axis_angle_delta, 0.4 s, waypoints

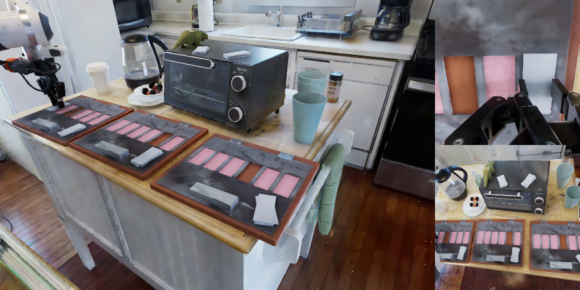R 474 453 30, -1 -1 -100, 0 100 -1, 34. Camera 1 -567 410, 71 47 -52, 54 -84 -3

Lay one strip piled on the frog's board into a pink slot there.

position: 0.3 0.2 0.0; rotation: 0.57 -0.45 0.68 1.0; gripper: 0.0
